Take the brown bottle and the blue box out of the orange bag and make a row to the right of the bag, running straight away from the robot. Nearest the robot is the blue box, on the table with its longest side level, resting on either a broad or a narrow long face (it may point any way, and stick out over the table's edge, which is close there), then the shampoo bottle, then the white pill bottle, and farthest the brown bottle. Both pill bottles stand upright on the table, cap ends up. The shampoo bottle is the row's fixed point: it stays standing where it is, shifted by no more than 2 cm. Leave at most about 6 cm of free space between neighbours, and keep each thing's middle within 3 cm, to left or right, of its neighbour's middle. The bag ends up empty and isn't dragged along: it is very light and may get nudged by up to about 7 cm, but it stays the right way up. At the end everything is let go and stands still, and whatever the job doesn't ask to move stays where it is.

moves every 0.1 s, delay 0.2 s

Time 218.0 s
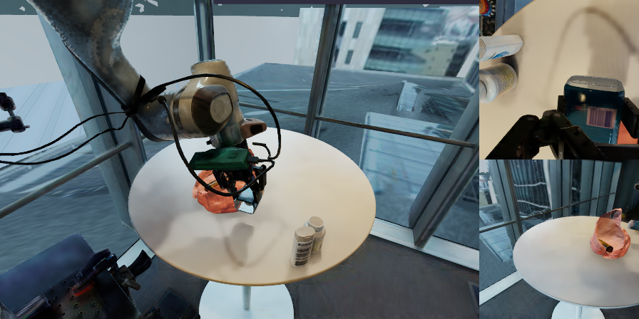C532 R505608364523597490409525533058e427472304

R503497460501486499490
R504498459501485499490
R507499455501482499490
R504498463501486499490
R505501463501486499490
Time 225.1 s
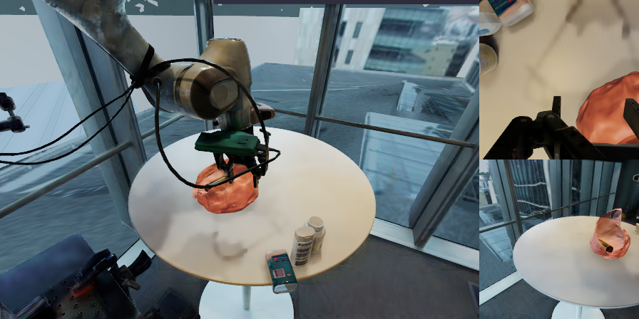C532 R501600377508600500408507539066e427472303

R477508547500517509500
R481508539500513508500
R479509540500514509500
R478509542500515509500
R477509545500516510500
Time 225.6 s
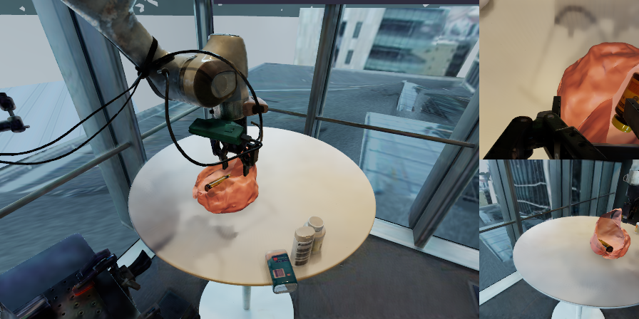C532 R495600390502600501415501553066e430475309

R480509539500513509500
R481509535500512508500
R483510531499511508500
R483509528499510507500
R484509526499509507500
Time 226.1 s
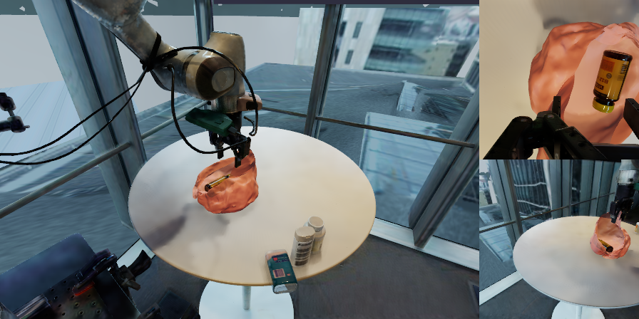C532 R491599402497600504424495565066e432477313

R485509523499507507500
R486509519499506506500
R487509517499506506500
R486509516498506506500
R486509516498505506500
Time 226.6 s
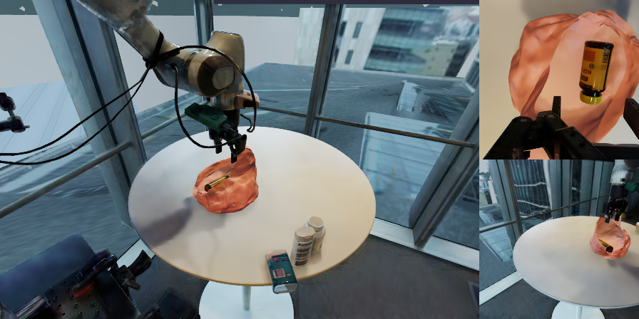C532 R488599408494600505429492570066e433479316

R486509517498505506500
R487509514499504505500
R488509511499503505500
R489509508498503505500
R490509507498502504500
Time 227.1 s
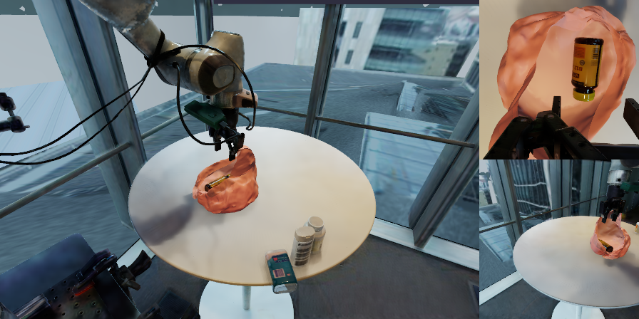C532 R487599411493600505432491573066e433480318

R490509507498502504500
R490509506498502504500
R492508506499502504500
R496506504
R500503501
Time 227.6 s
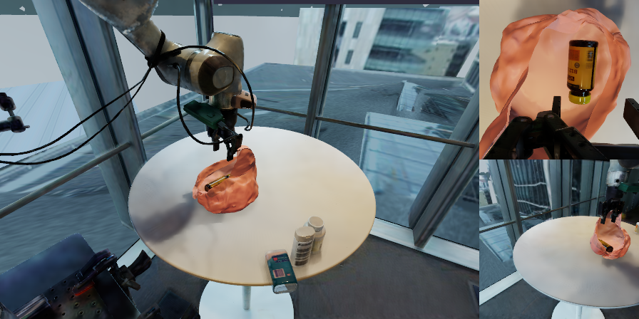C532 R485601412490599504433490574066e434481319

hold
R501498499
R500498499
R499498499
R499499498
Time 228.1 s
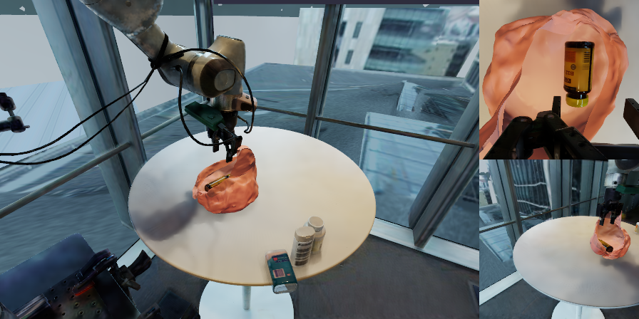C532 R485602413489599504434489574066e435482320

R499499498
R499499498
R499499498
R499499498
R499499498
R499499498
R499499498
R499499498
R499499498
R499499498
R499499498
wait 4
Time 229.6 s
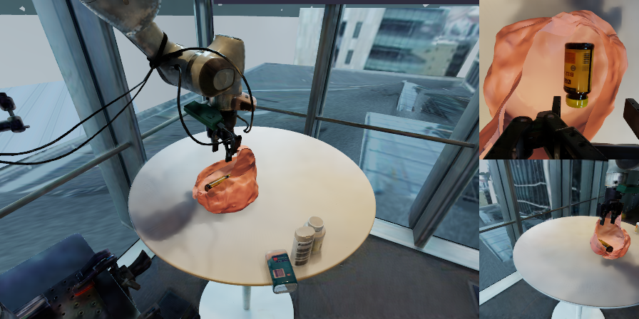C532 R484601412489599504434490574066e434482320

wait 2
R502515501504499503500
R503530500508499507500
R505540500510499509500
R507550501511500510500
R507555505512500511500
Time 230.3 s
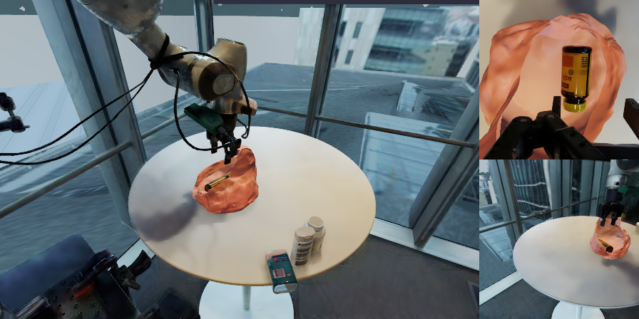C532 R484606411483598508434483573066e436483320

R505550508511500509500
R501547512509500506500
R497544516506500504500
R495536518504500502500
R495531518503500501500
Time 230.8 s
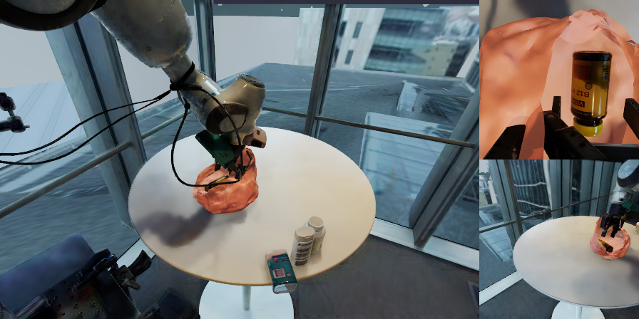C532 R484623409473595518437469571066e445489321

R497526518503500500500
R499523517
R501520517
R502517516
R505513512496498504500
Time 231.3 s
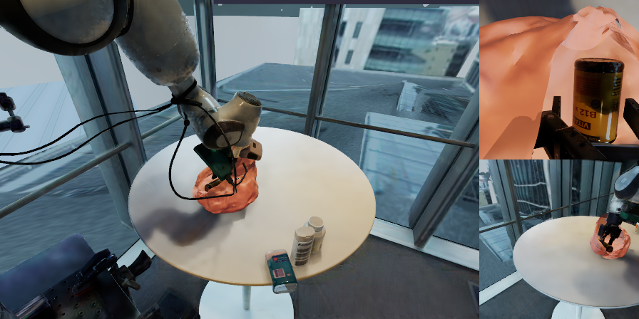C532 R481631411472594518437467571066e448494324

R508510508490496507500
R511508504484494510500
R515508502480494511500
R517510501478494511500
R518513501476494511500
